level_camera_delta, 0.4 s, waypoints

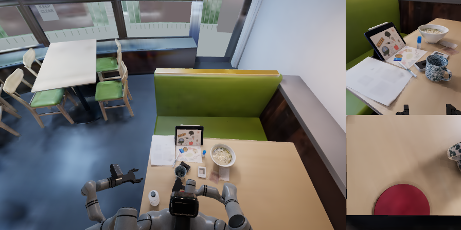R 153 1280 319, 8 99 15, 44 -17 88, 0. L -207 1107 391, 68 58 44, 54 1 -84, 66. Camera 1288, 2 76 65, 100 -2 0

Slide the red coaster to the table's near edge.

R486499482500490501500 L506486462500523500500
